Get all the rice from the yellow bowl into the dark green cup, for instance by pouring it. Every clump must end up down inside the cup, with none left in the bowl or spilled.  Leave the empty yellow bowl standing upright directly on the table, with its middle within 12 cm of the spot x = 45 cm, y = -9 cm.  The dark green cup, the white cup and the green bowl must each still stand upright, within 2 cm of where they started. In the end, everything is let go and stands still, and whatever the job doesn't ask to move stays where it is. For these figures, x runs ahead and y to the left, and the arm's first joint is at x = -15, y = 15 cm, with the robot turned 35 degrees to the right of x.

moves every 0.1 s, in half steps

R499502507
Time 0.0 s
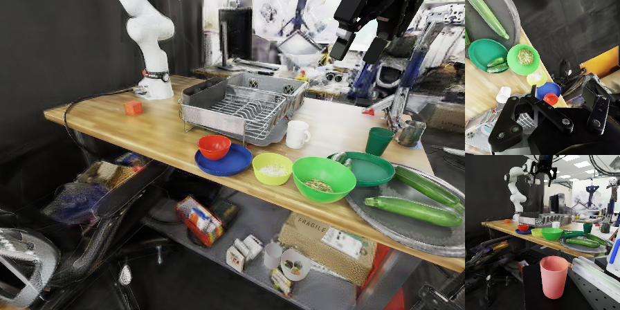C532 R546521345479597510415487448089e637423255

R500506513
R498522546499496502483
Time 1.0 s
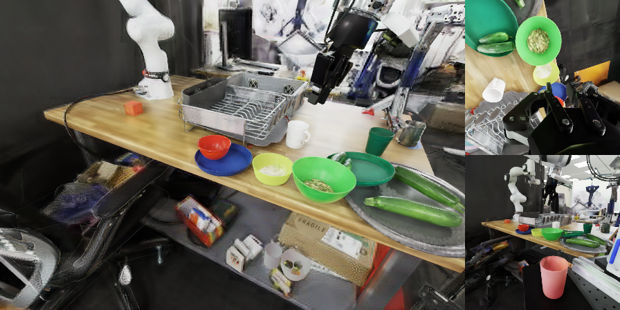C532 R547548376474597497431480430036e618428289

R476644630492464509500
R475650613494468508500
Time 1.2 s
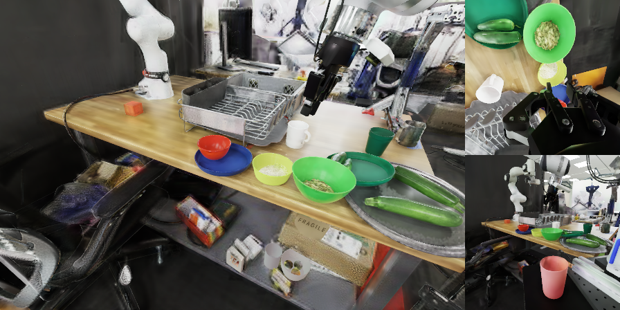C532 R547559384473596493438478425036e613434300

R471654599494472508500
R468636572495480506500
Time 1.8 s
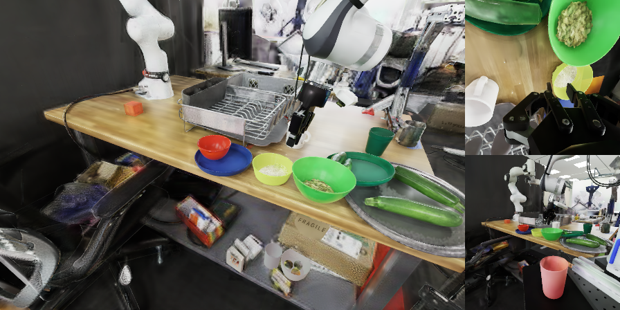C532 R544585393474596487445474420036e604450319

R484496518503498505500
R489490517503498505500
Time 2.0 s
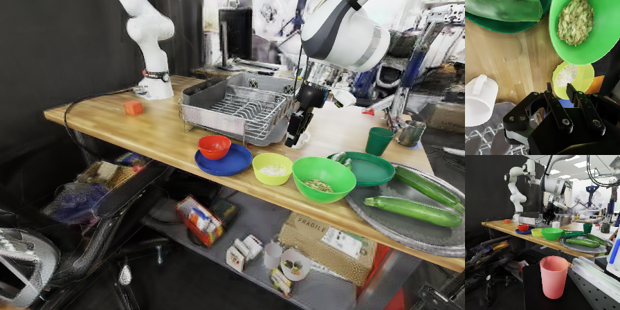C532 R543585394473596487445474420036e604451319

R491492513
R492494512
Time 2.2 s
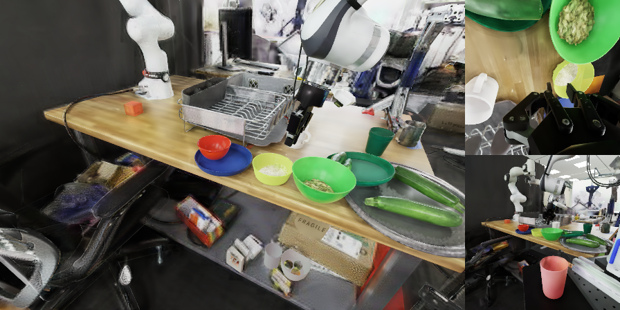C532 R543585394473595487446474420036e604451319

R494494510
R494496510
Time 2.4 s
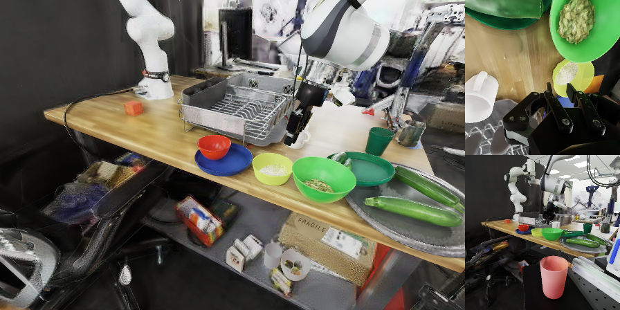C532 R543584395472595488446474420036e604451319

R496498507
R496500505
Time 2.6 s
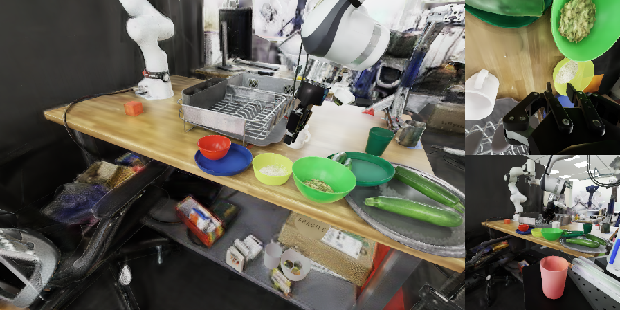C532 R542584395471595488447474420036e605451319

R499502502
hold
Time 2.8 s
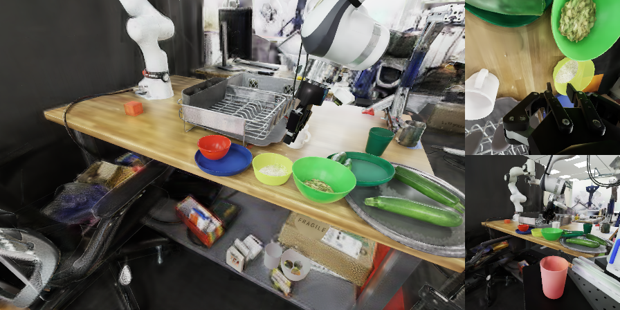C532 R542584395471595488447474420036e605451319

hold
hold
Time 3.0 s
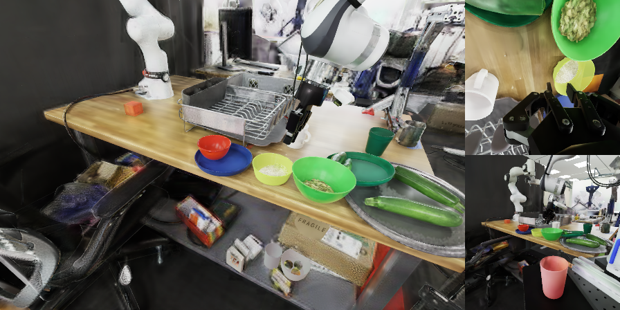C532 R542584395471595488447474420036e605451320

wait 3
R497508500
R493516499
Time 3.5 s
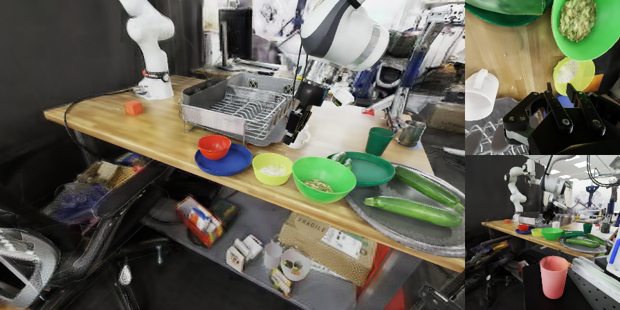C532 R542584395471595488447474420036e604451320

R484536497
R478552495
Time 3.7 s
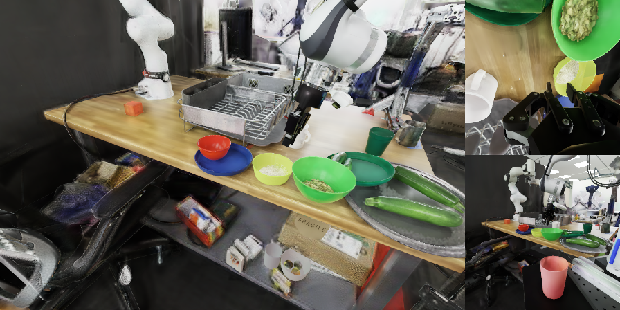C532 R541586395471595488447474420036e604452321

R475564495
R475566495
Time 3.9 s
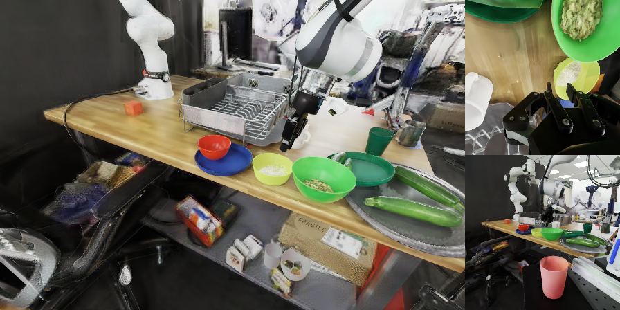C532 R540591394471595488447473420036e603455322

R483548499
R484540500
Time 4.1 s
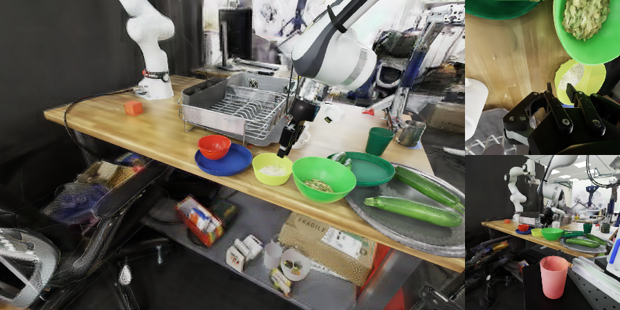C532 R539595394471595488447473420036e602458324

R484532500
R484530500
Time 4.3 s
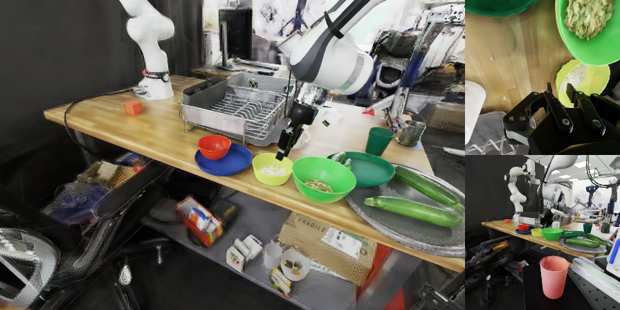C532 R538598394471595488447473420036e601459325

R487522500
R488520498
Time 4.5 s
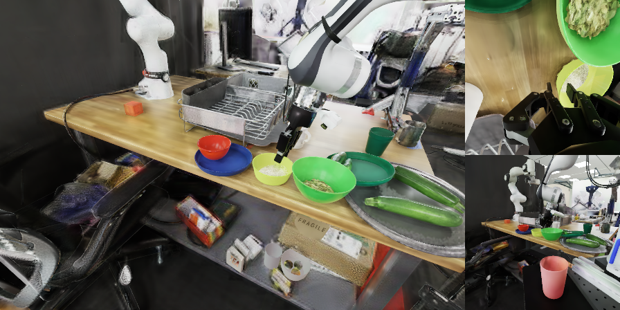C532 R537599394471595488447473420036e601461325

R490518499
R491518498
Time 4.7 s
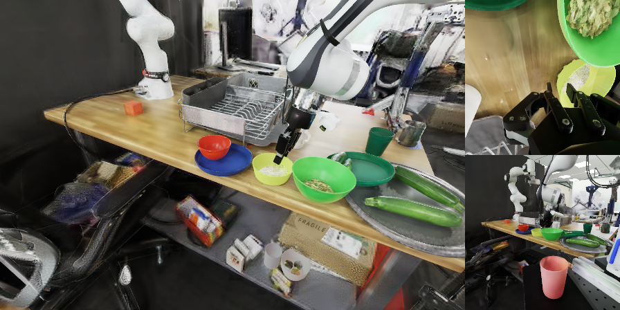C532 R537600394471595488446473420036e600461326

R491516498
R491514498
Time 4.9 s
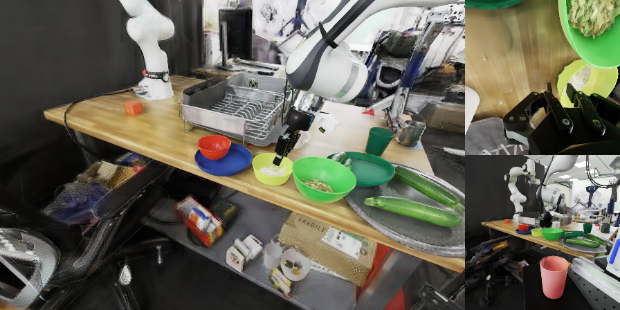C532 R536602394471595488446473420036e600462326

R493510499
R496504499501500498491
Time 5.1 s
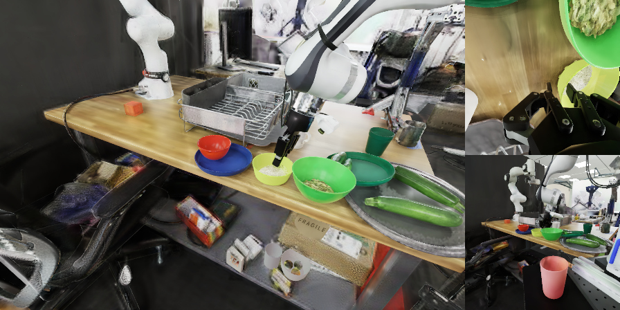C532 R536602394471595488446473420035e600463326

R497500500501500498491
R498496499501500498476
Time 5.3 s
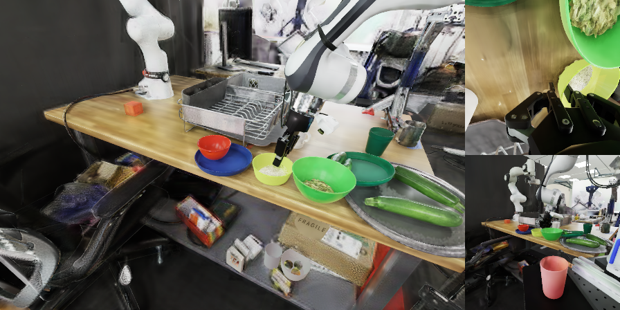C532 R536602394471595488446473420025e600463326

R498492499501500498482
R498494499501500498477
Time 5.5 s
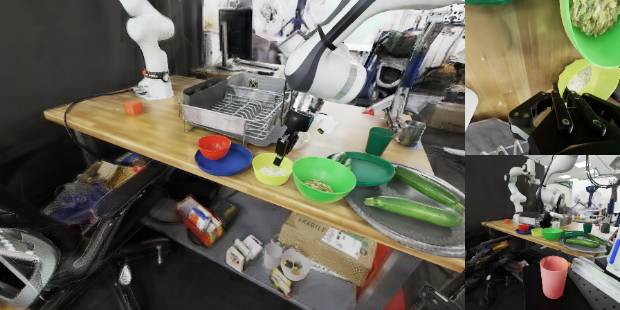C532 R536602394471595488446473420010e600463326

R500494497501500498487
R500494497501500498494
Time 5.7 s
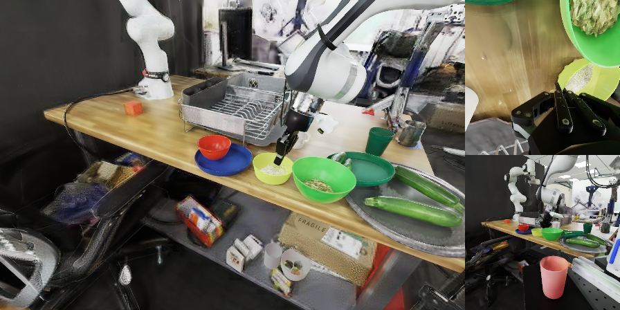C532 R536602394471595488446473420005e600463326

R500494497
R500494497
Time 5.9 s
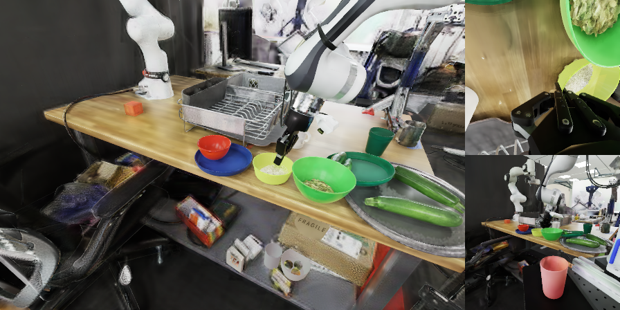C532 R536602394471595488446473420004e600463326

R501496496
R503496497
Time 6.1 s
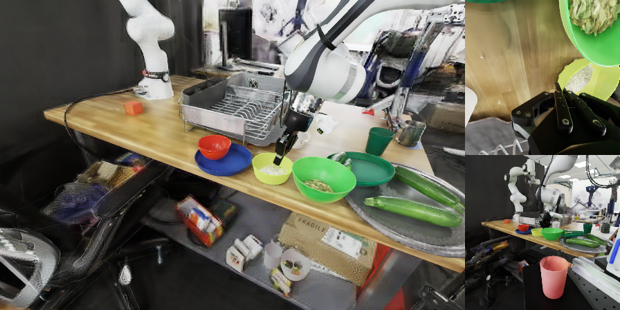C532 R535602394471595488447473420004e599463326

R504496498
R507496498
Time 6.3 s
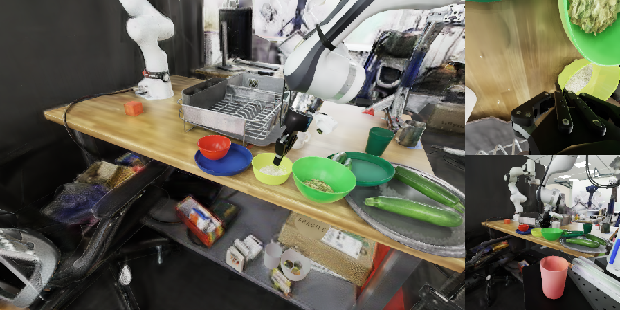C532 R535602394471595488447474420004e599463326

R507496498
R504494498
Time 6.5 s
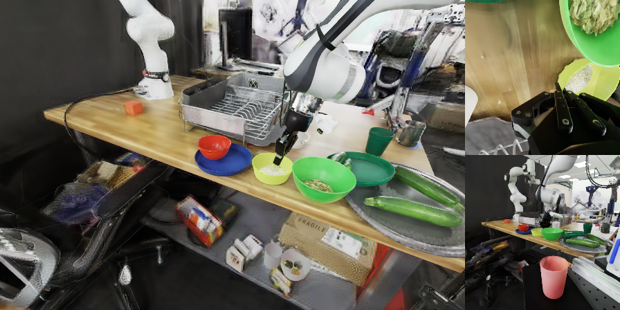C532 R536602394471595489446474420004e599463326

R503496497
R504496495
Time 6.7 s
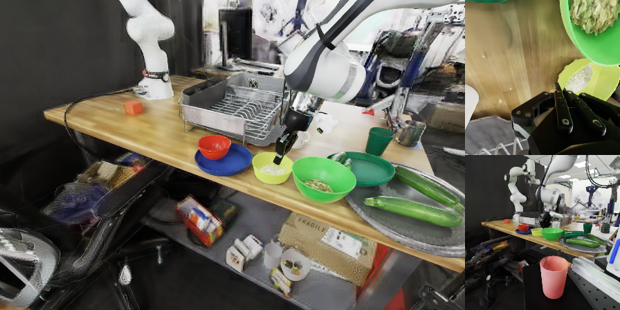C532 R536602394471595489447474420004e599463326

R502498494
R504500495
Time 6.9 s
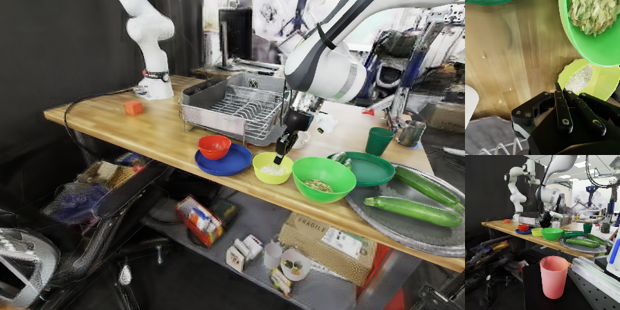C532 R536602394471595489446474420004e599462326

R503500497
hold
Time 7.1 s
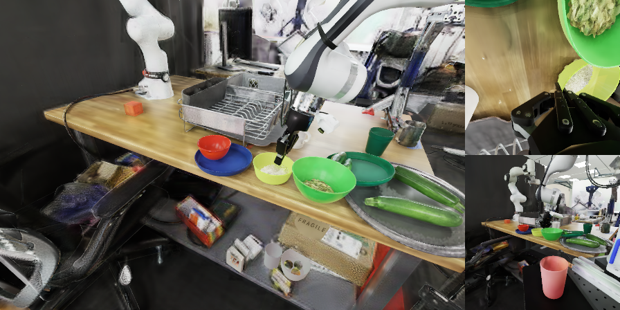C532 R536602393471595488446474420004e599462326

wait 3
R499496502
R499494502
R495476503
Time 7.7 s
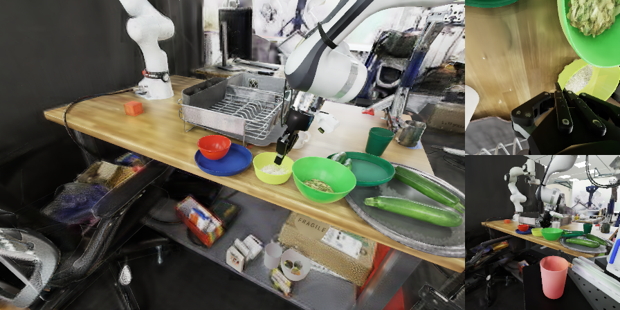C532 R536601394471595489446474420004e599462325

R492462504
R486418507
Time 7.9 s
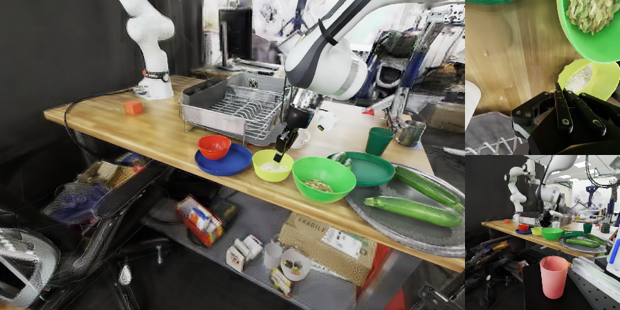C532 R535599395471595490446475420004e599460325

R481382507
R482346511
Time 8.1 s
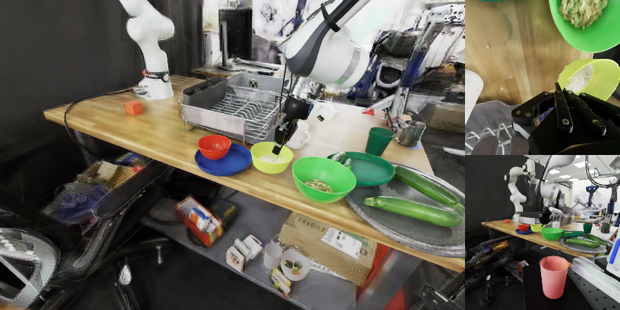C532 R533590396470595490446474420004e600457322

R487324515
R512320520497502495496
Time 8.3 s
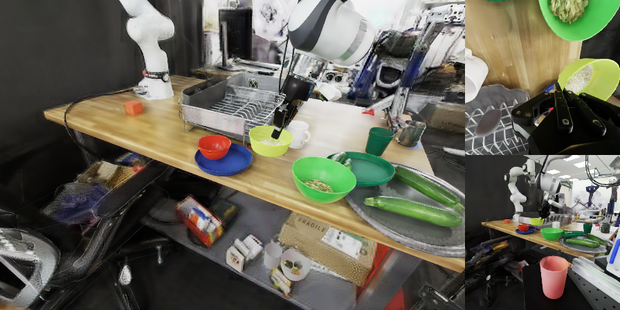C532 R532577397469595489446474420004e602451318

R533326526497508495496
R569354530502516488496
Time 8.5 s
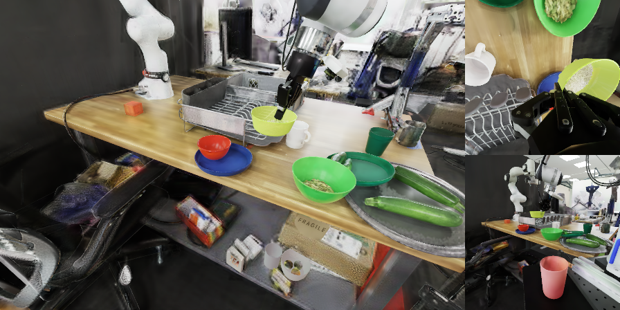C532 R533563399469595490444474421004e605445314

R596382535507524482496
R620420531511528475496
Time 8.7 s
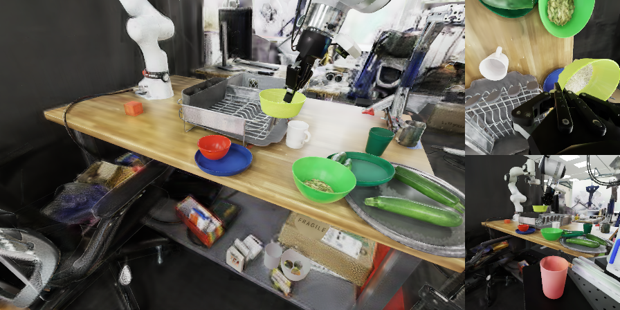C532 R540553403472596495438478425004e608441310

R634448525512530471496
R641472520513530469496
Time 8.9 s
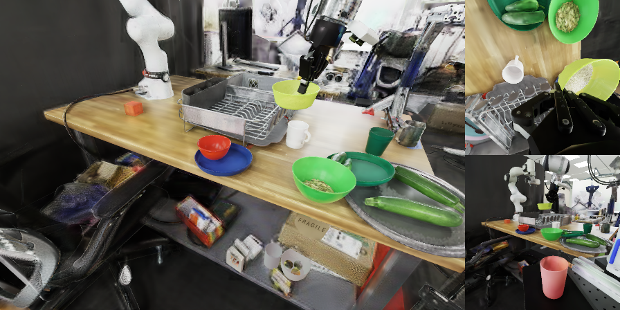C532 R551549406478598500431484429004e611438307

R643486520514530468496
R647498525514530468496
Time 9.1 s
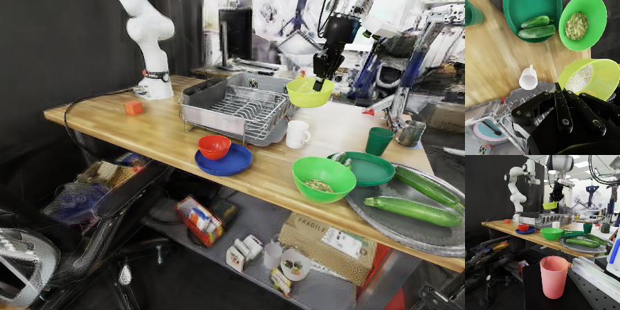C532 R559548407484599503426490433004e613436304

R647506528514528468496
R647516533514526468496
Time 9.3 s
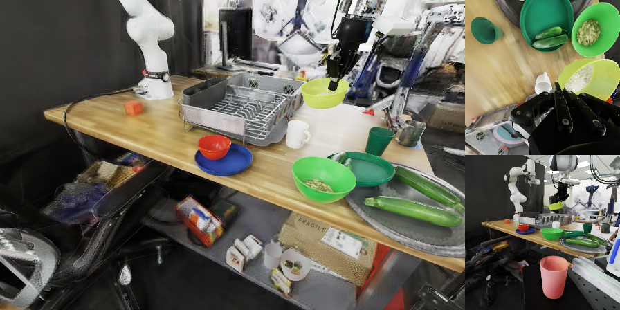C532 R573548409495600507419500441004e615434302

R646522538513524469496
R647528541512522471496
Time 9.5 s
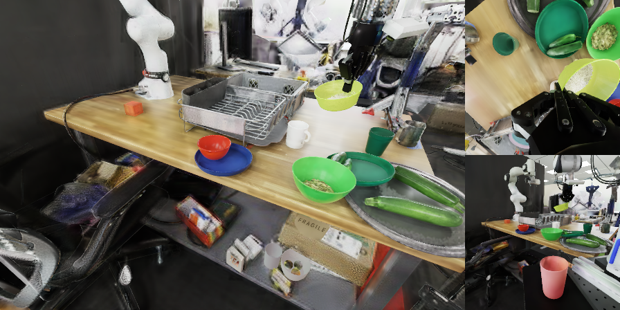C532 R585549411503599510416508446004e616434302

R648532545511520472496
R646536551511516475496
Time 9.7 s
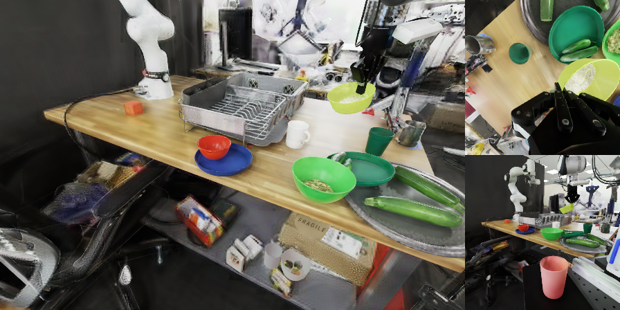C532 R597551413510599511414514451004e617434303

R645542558509514477496
R624542558507510482496
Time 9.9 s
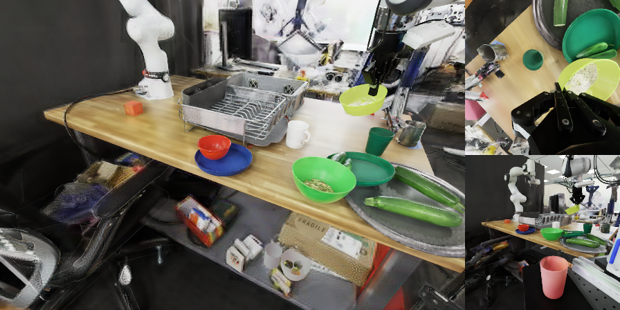C532 R608553416515598512412519455004e618434304

R605540558506506487496
R568530550505500491496
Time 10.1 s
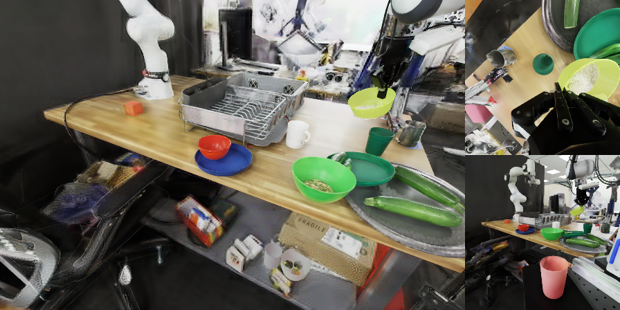C532 R616555418517598513411521459004e619435306

R542520543504496493496
R519512537502494494496
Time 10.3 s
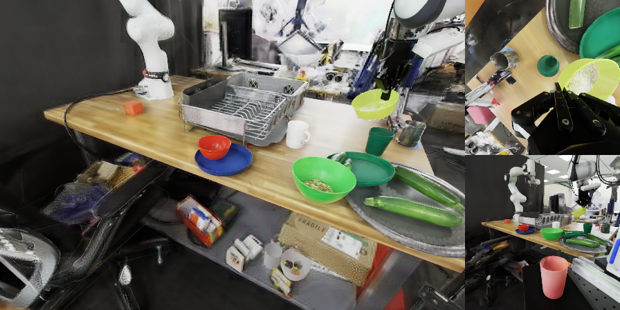C532 R619557419517598513411521460004e619436307

R508508533501492493496
R505506531501492493496
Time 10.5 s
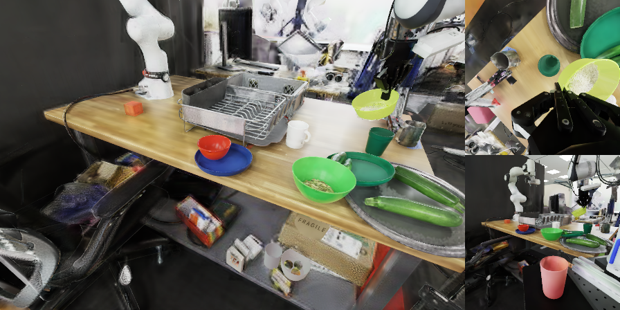C532 R619556420517598513411521460004e619436308

R504508529501492493496
R505508528500492494496
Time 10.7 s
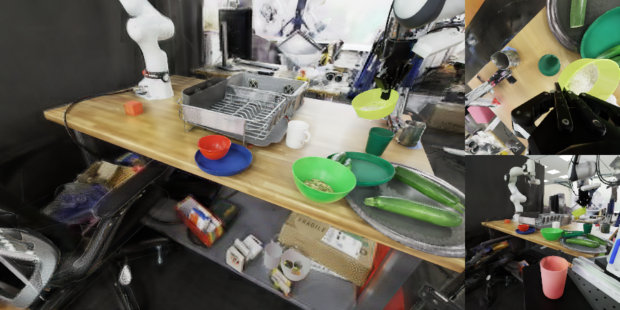C532 R619556420518598513411522459004e619436308

R505508528500492494496
R505510525501494496496
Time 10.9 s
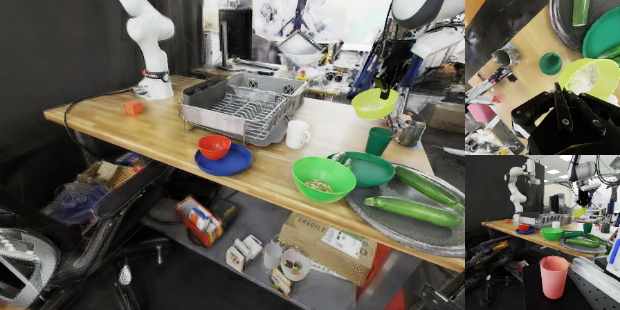C532 R619557422519597514412523458004e618437309

R504508517
R501506508
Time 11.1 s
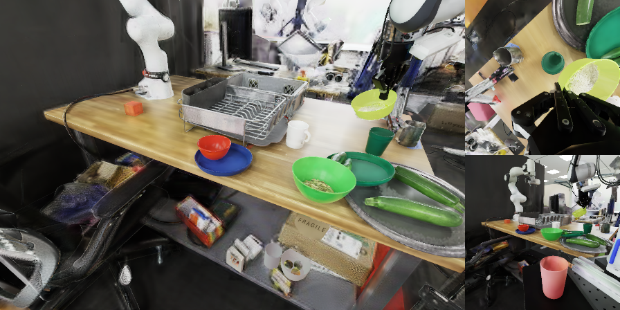C532 R620558423520597514413524457004e618438310

hold
R497496500
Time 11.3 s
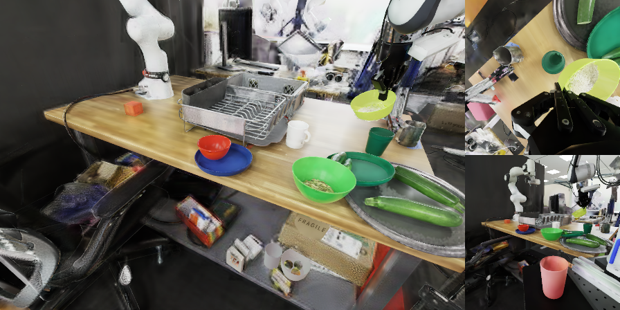C532 R619558423520597514413524457004e618438311

R497496497
R498496496
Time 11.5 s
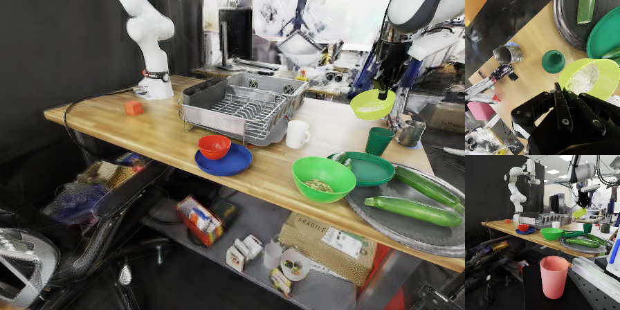C532 R619558424520597514413524457004e618438311

R500496494
R500496494
R500496494
R500496494
R500498494
R500498494
R500498494
R500500494
R500500494
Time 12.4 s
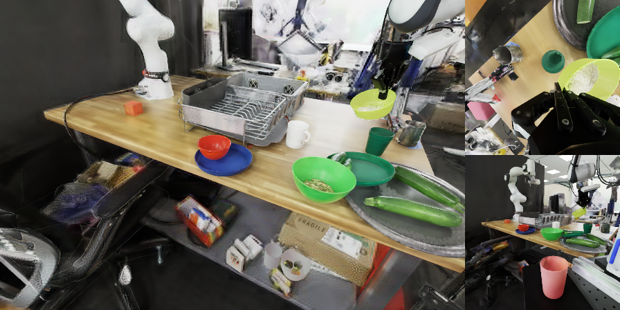C532 R619557423519597514413524457004e618438310

hold
hold
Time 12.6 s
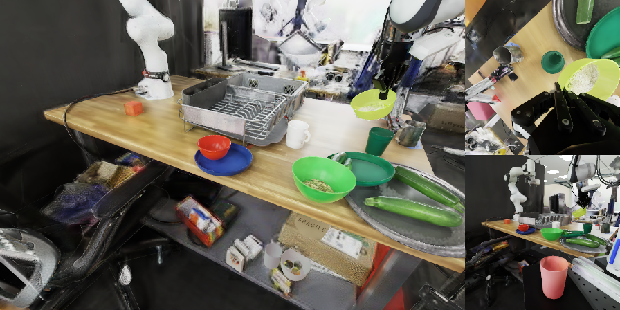C532 R619557423519597514413524457004e618438310

hold
hold
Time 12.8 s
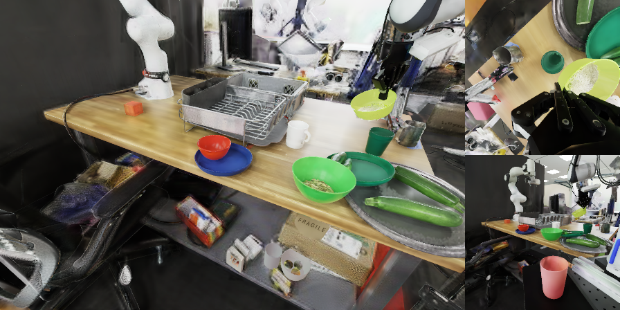C532 R619557423519597514413524457004e618438310

hold
R503498503500500497496
R507498504
R523492507501500490496
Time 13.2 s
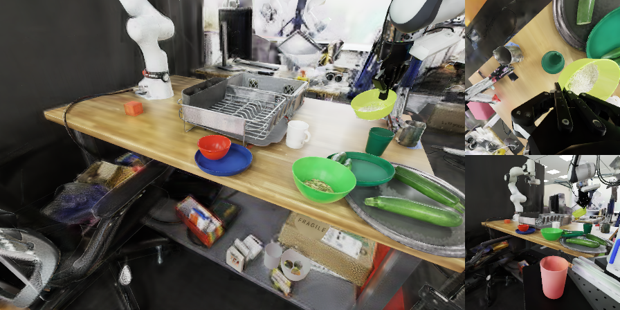C532 R620557423520597515413524456004e618438310

R539488510503500484496
R559482514505502475496
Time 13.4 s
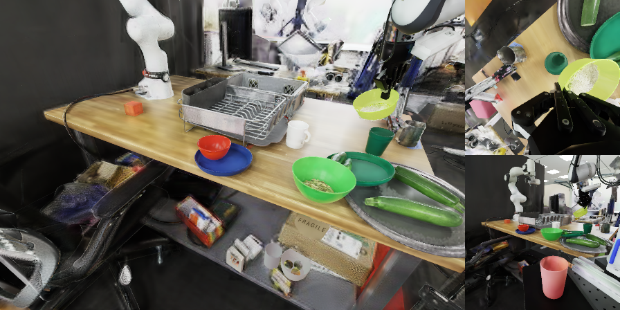C532 R622557424523596516415528455004e619438310

R571480516507502470496
R572482517509504465496
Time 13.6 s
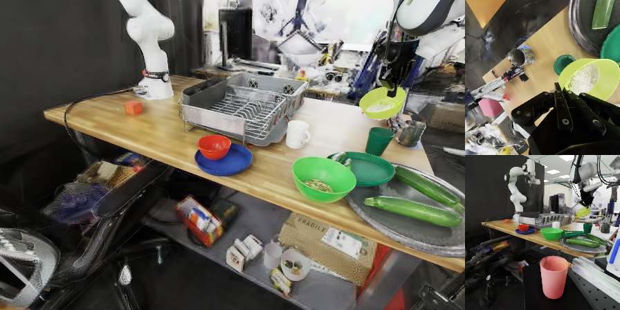C532 R628555425530594518418535456004e618438310

R569486514510504464496
R564494515511504462496
